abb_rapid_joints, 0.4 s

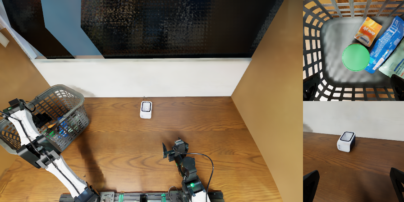R joints 16 26 0 16 -2 1, 257 -170 177, 94 30 -16, 30 -95 0, 97. L joints 44 133 139 -79 -4 -12, 349 616 196, 14 25 -96, 84 -54 -2, 97. Camera -49 -47 916, 64 -1 -77, -2 -100 0
T_ROB_R: MoveAbsJ [15.9,25.6,0.4,16.1,-1.5,1.2], vmax, fine, tool0;
T_ROB_R: g_MoveTo 97.4;
T_ROB_L: MoveAbsJ [44.2,133.5,139.1,-79.4,-4.1,-11.8], vmax, fine, tool0;
T_ROB_L: g_MoveTo 96.6;

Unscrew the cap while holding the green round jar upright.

T_ROB_L: MoveAbsJ [44.4,132.9,127.8,-69.1,-3.3,-10.8], vmax, fine, tool0;
T_ROB_L: g_MoveTo 91.7;
